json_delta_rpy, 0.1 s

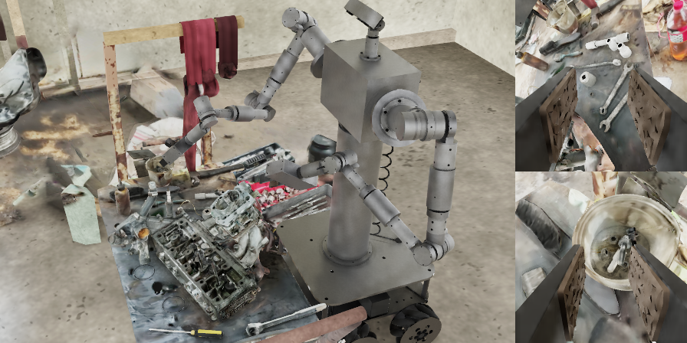R 564 -333 138, 46 -51 -73, -74 -67 0, 29. L 294 10 204, 40 -71 -58, -82 1 -58, 33. Camera 869 1469 1317, -29 -77 -56, -94 35 0

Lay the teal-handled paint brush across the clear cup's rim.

{"right": {"position": {"x": -0.4, "y": 18.9, "z": -14.2}, "rotation": {"roll": 0.5, "pitch": 0.8, "yaw": 6.7}, "grip": 0.36}, "left": {"grip": 0.41}}
